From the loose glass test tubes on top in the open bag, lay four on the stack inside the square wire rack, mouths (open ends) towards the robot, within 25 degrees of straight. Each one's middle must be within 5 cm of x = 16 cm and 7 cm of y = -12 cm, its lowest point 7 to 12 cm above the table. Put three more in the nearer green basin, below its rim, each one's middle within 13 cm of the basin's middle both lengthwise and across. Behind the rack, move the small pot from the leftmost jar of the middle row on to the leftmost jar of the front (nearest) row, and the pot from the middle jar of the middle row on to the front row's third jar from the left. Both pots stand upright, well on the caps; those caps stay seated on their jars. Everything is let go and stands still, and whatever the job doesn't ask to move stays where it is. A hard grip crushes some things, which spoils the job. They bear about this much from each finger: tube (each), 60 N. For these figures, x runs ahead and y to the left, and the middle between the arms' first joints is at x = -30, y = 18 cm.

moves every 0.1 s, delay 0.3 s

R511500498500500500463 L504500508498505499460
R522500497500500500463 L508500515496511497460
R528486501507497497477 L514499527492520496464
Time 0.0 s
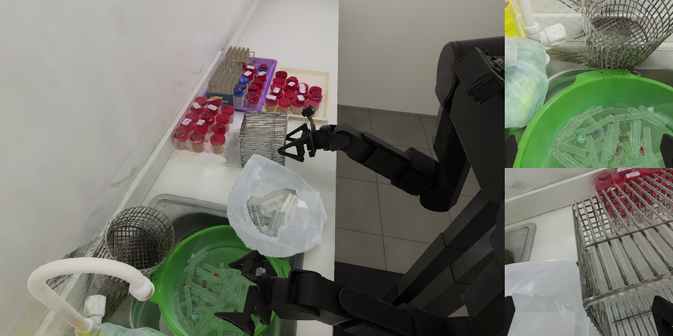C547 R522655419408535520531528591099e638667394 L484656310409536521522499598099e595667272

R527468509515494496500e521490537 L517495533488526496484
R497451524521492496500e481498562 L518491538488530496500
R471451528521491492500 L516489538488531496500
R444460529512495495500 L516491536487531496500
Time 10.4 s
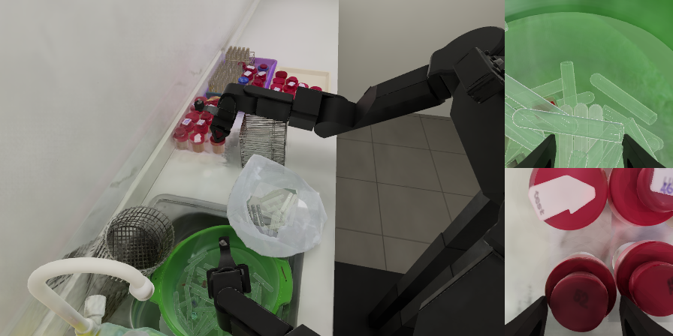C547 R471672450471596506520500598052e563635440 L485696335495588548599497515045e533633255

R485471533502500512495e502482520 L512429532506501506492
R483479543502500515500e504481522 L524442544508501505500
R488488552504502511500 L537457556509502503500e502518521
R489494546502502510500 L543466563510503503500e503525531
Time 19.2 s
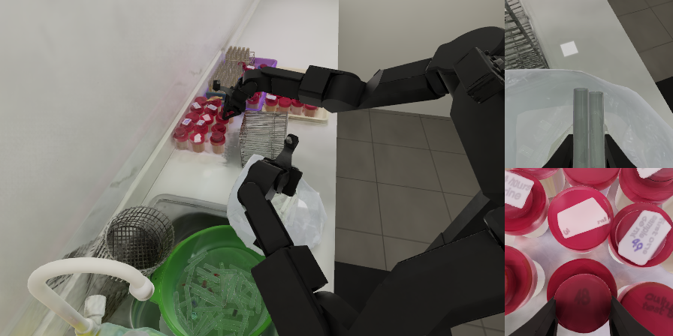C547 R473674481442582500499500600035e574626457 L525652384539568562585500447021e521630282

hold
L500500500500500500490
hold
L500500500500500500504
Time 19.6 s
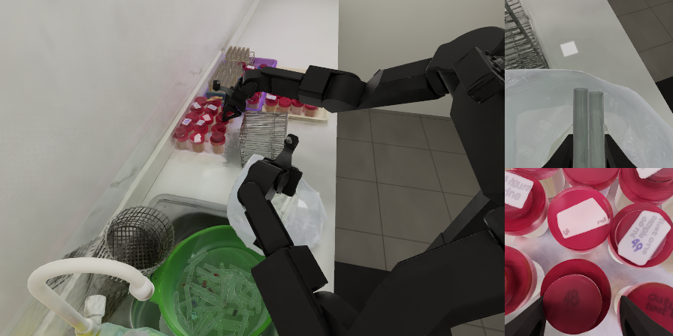C547 R473674481442581500499500600052e574626457 L525652384539568562585500447021e521630282

R500490499
R500480499
R500464497
R500448497499500504500 L500500500500500500490
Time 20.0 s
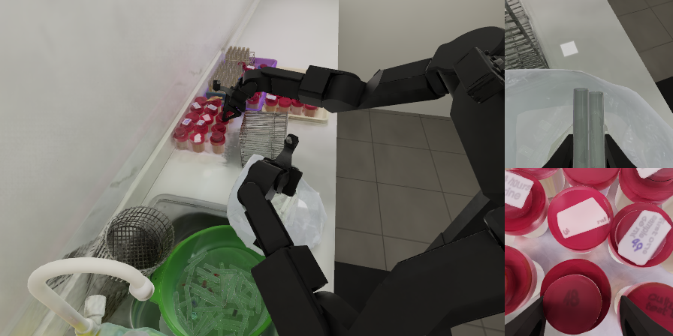C547 R474674480444583500499499600052e575626457 L525652384539568562585500447021e521630282

R504430496500499507500 L500500500500500500504
R510423493501499507500
R521433479501495511500
R527444465499491515500 L501500500500500500490
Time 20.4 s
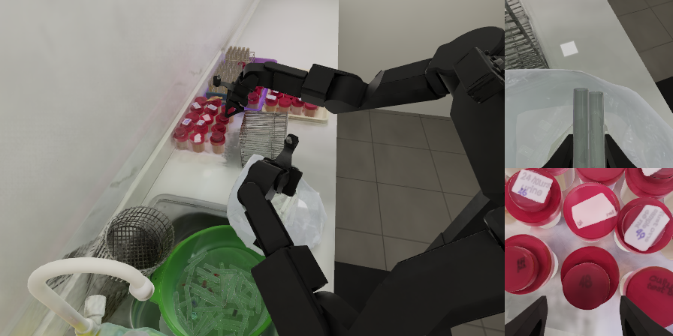C547 R477665478447585498499502600052e578628458 L525652384539568562585500447021e521630282

R538467456498488515500
R539477452497486518500 L500500500500500500504
R541482451498485518500e556514501
R542482451497485517500e555509501
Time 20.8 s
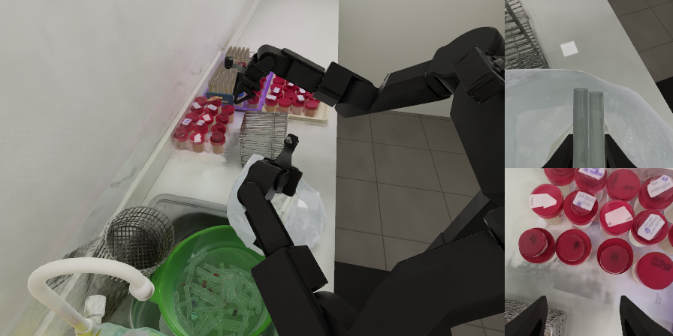C547 R489647465438578489490506599052e593634459 L525652385539568562585500447021e521630282

R544482453499485516500
R542482450497485517500
R542484447495485517500 L500500500500500500490
R541484448495485517500
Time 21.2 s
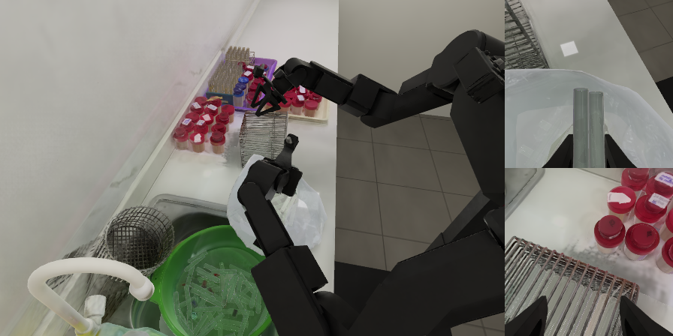C547 R506645446427562471468507595052e614642456 L525652385539568562585500447021e521630282

R541486446494485516500 L501500500500500500504
R541487447494486516500
R532494448493483515500
R523503450492480513500
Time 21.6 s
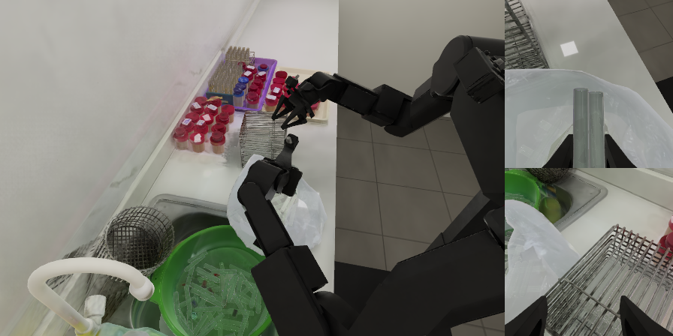C547 R523644426425544452448504585052e631646450 L525652385539568562585499447021e521630282

R508512459491480510500
R499522465491480507500
R492518477493485505500 L500500500500500500490
R489509487494491503500 L500501500500500500504
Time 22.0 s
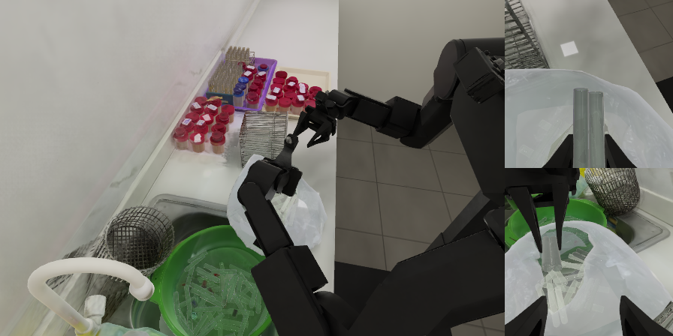C547 R536646405436525427425500566052e637651443 L525652385539568562585499447021e521630282

R493502495497496502500
R493498498
R494494499
R494494499 L500500500500500500490
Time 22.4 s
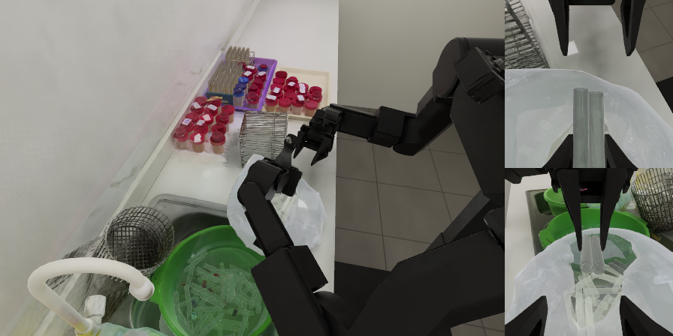C547 R535653398448517416415501553052e631654440 L525652385539568562585499447021e521630282

R494494499
R494493498 L500500500500500500504
R496495499
R499498499
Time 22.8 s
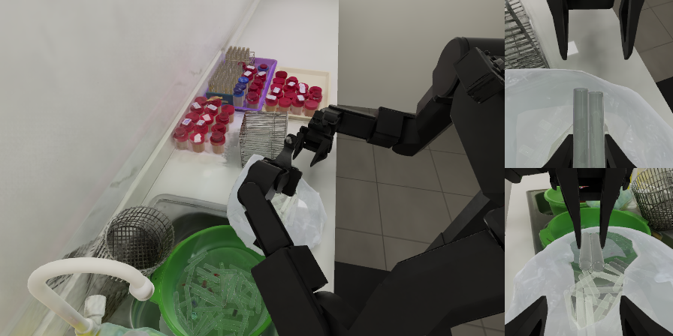C547 R534652398448517416415501553052e630654440 L525652385539568562585499447021e521630282

R499498499
hold
L500500500500500500490
hold
L500500500500500500504
R494498493
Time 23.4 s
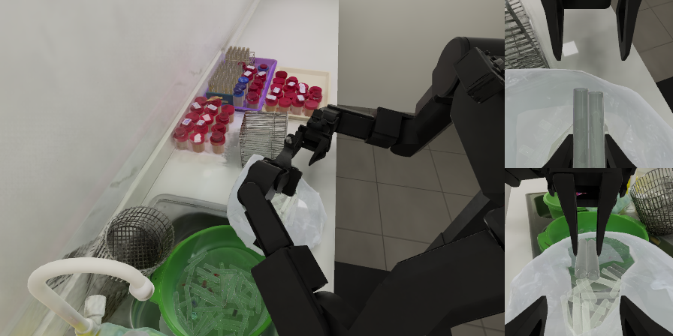C547 R533651398448516416415500553052e629655439 L525652385539568562585499447021e521630282

R489497485
R487497481
R490499482
R492500484 L500500500500500500490
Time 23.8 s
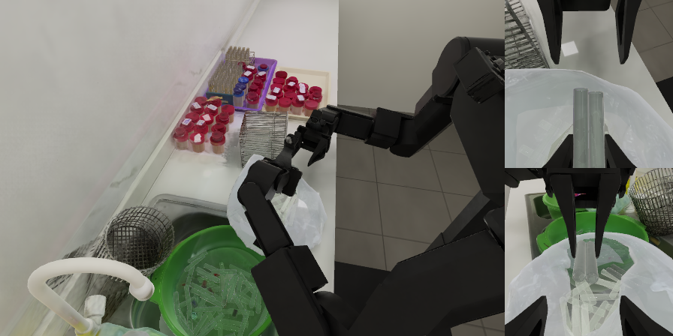C547 R531651395448516416415501553052e627656438 L525652385539568562585499447021e521630282

R493500486
R496499492 L500500500500500500504
R499498497
hold
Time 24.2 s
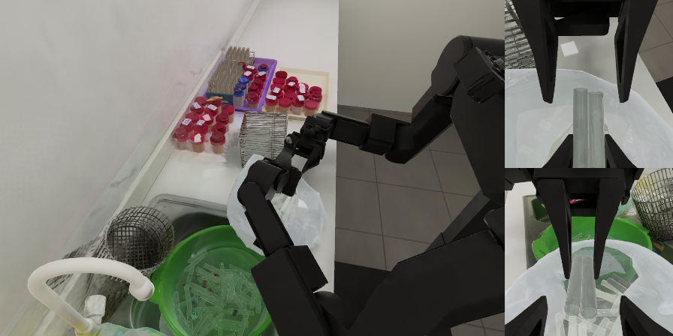C547 R527652390448515416415501553052e623658435 L525652385539568562585499447021e521630282

hold
R501499500501501500462
R501499500501501500462 L500500500500500500490
R502498499501500501476 L500500500500500500504
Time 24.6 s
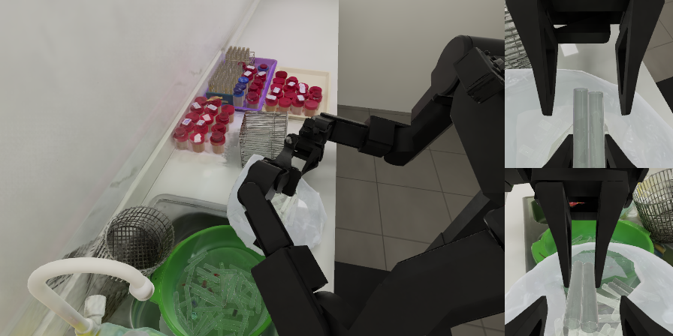C547 R527652388448515416415501552052e622659433 L525652385539568562585499447021e521630282

R500499501500500500494
R501500501500500500494
R501500501500500500494
R500500501500500500504
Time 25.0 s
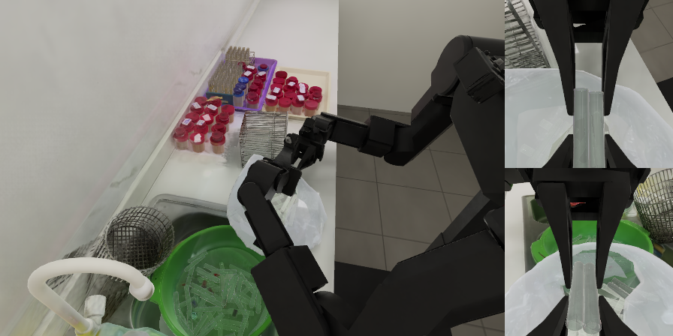C547 R527651388448516416415500553021e622659433 L525652385539568562585499448021e521630282

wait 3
L500500500500500500514
L500500500500500500514
L500500500500500500510
hold
hold
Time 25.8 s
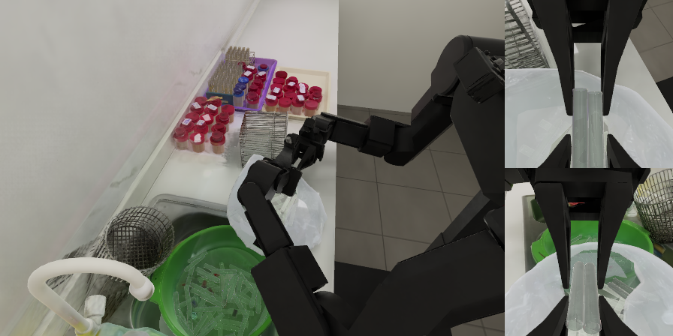C547 R527651388448516416415500553021e622659433 L525653385539568562585499447032e521630282

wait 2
R506505509500501500500 L497495496
R512509518 L495491492
R520514534500516501500 L493494489497498503500
R525518546499530501500 L492497486493496506500
